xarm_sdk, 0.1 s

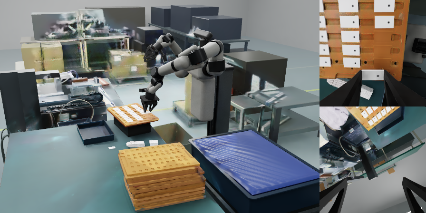R 278 -253 404, 76 3 -65, 31 86 40, 89. L 359 24 155, 8 -24 -97, -99 -13 -5, 34. Camera 923 1758 846, -33 -88 -34, -94 35 0
right.set_servo_cartesian([278.1, -253.4, 403.7, 148.5, 40.5, 138.8])
right.set_gripper_position(839)
left.set_servo_cartesian([358.6, 24.3, 155.5, -176.8, -14.2, -83.1])
left.set_gripper_position(319)

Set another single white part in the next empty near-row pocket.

left.set_servo_cartesian([355.2, -21.6, 149.8, -176.5, -14.8, -83.5])
left.set_gripper_position(292)
